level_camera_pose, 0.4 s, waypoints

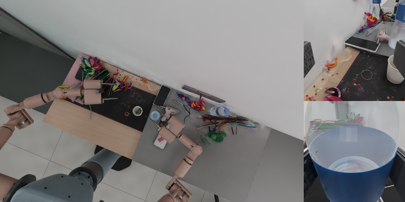R 18 1081 -19, -75 22 62, 63 1 77, 62. L -234 1058 135, 97 24 6, 6 1 -100, 81. Camera 1249, 0 100 7, 100 0 0
R505770245425522562563501577062 L441764284597524506506501400081

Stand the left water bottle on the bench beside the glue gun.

R506777245425522562564501577051 L442764284597525506506501400082
